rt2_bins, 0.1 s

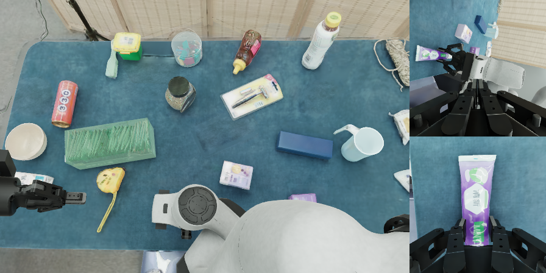R 280 88 22, 1 15 -99, 100 -6 0, 30. L 301 297 270, -1 -93 -38, 23 -37 90, 1. Camera 229 13 870, 32 2 -95, -2 -100 -3

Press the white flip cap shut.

0 128 128 128 128 128 129 81 128 128 128 128 128 128 254
